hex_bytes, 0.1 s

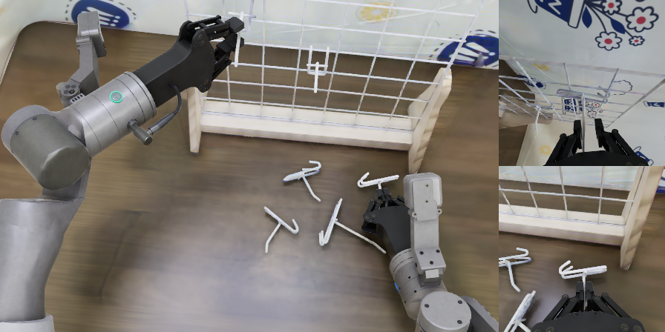R 203 876 365, -11 45 88, 99 0 12, 3. L -18 594 453, 73 13 67, -1 -98 20, 18. Camera 905, 0 90 43, 100 0 0

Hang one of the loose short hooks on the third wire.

8DD7F37AB818805866FFF8058037C8800800800B3E
